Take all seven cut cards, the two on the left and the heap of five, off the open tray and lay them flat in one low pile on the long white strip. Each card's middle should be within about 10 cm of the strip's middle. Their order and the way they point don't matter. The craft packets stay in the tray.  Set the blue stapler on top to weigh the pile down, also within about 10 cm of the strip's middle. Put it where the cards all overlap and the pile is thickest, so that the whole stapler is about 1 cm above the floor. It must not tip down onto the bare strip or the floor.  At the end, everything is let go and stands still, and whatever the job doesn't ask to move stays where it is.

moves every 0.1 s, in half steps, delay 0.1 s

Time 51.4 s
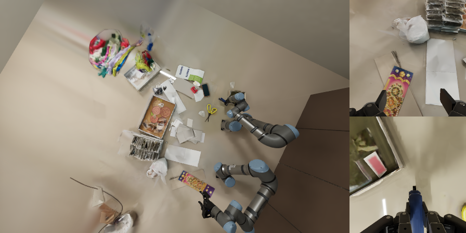C587 R656843314500600500448500415021 L547755087453588508515499599088

hold
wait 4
R481494482
R461492463500498500490
R427486431500496500490
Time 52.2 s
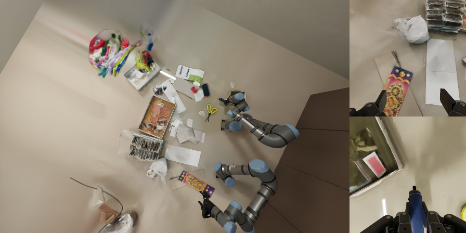C587 R656843313500600500448500415021 L547755087453588508515499599088

R401482404500494500490
R376482380500490500490
R360482364500488500490
R349488355500486500490
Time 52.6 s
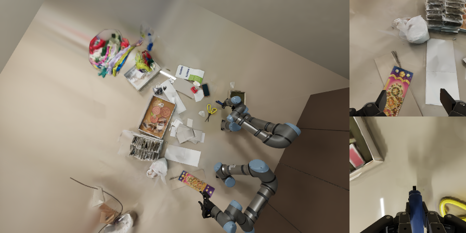C587 R645841303500600500450500413021 L547755087453588508515499599088

R346492348500486500490
R342496346500484500490
R342498344500484500490
R340500342500484500490
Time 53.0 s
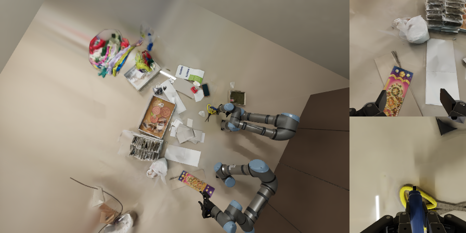C587 R626840286500600500455500411021 L547755087453588508515499599088

R339500340500482500490
R336498340500482500490
R335498339500482500490
R335498339500484500490
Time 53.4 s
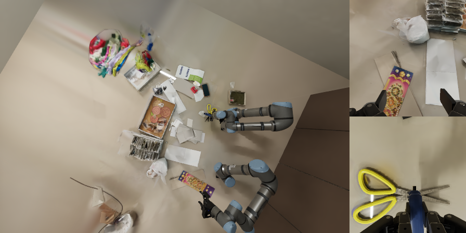C587 R607840267500600500462500408021 L547755087453588508515499599088

R335498339499484502490
R333500338499484502490
R333500338499482502490
R333500338500482500490
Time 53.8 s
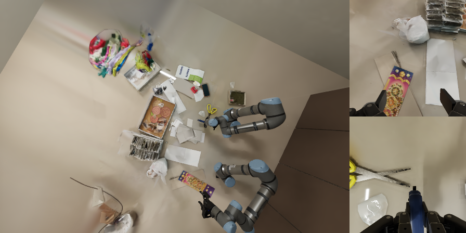C587 R587840249500600500468500405021 L547755087453588508515499599088

R333500338500482500490
R341506345500484500490
R348514352500486500490
R361528366499488502490
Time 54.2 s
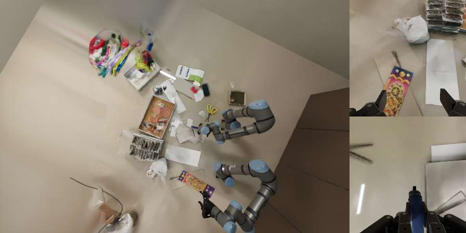C587 R567840230500600500475500403021 L547755087453588508515499599088

R372542378499492502490
R395546398499494502490
R414548417
R441542442
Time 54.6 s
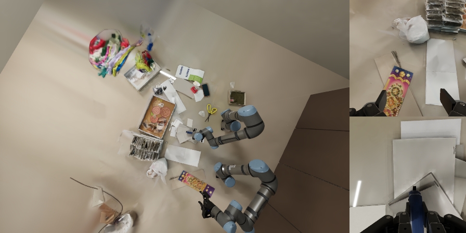C587 R552844216500600500479500402021 L547755087453588508515499599088

R460538462
R477532477
R487530487
R492522493
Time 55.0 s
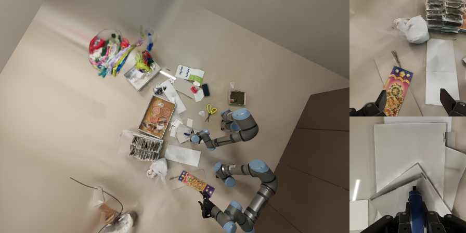C587 R547849210500600500480500402021 L547755087453588508515499599088

R496514495
R498508496
R499506497
hold
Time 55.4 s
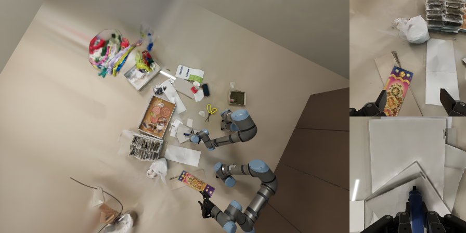C587 R546851210500600500480500402021 L547755087453588508515499599088

hold
hold
hold
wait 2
R500498500500500500514
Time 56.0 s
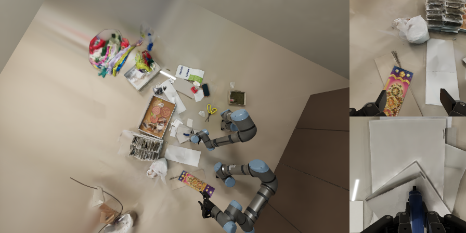C587 R546852210500600500480500402021 L547755087453588508515499599088

R500498500500500500505
R500498500500500500521
R500496500500500500521
R500474500500500500525
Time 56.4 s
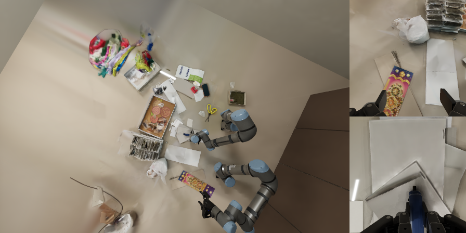C587 R546852209500600500480500402026 L547755087453588508515499599088

R500450500500500500515
R502414501500500500518
R500386500500500500510
R506368513500500500511
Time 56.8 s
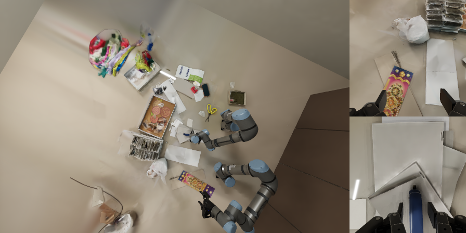C587 R546847210500600500480500402045 L547755087453588508515499599088

R514358524500500500509
R528352554500500500506
R541348580
R550356592
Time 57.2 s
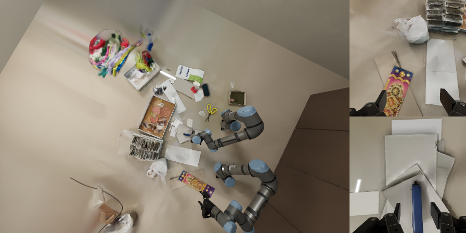C587 R547831212500600500480500402054 L547755087453588508515499599088

R551364598
R547386586
R541406573
R528436551
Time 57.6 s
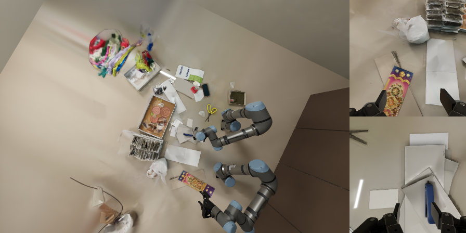C587 R553816223500600500480500402055 L547755087453588508515499599088

R517458534
R509476519
R504484509
R501490505
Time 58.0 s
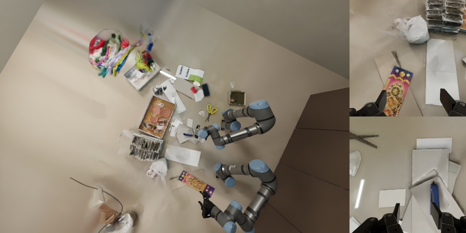C587 R556810228500600500480500402055 L547755087453588508515499599088

R501492503
R501494503
hold
hold
